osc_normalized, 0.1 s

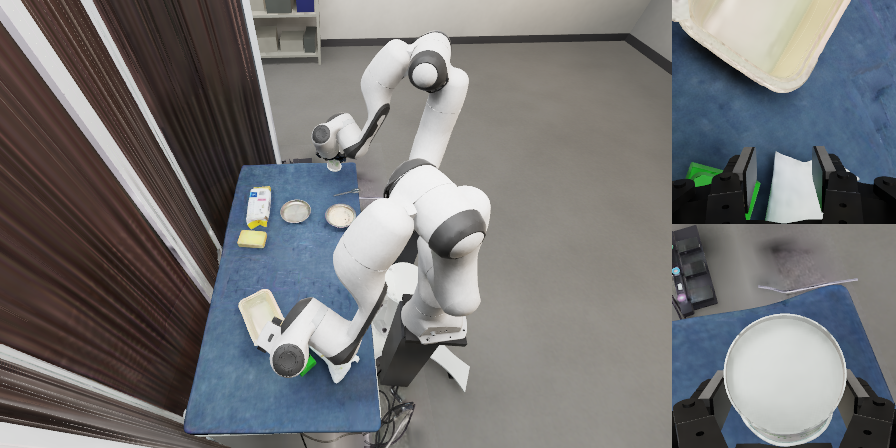R 359 -438 138, -9 -56 -82, -99 16 0, 59. L 425 383 116, 13 -44 -89, -40 -85 36, 34. Camera 265 714 1116, 5 -62 -78, -100 -7 -1

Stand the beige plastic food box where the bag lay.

[0.000, 0.000, 0.000, 0.000, 0.000, 0.000, -0.39, 0.053, 0.013, -0.018, -0.071, 0.064, 0.192, 0.21]
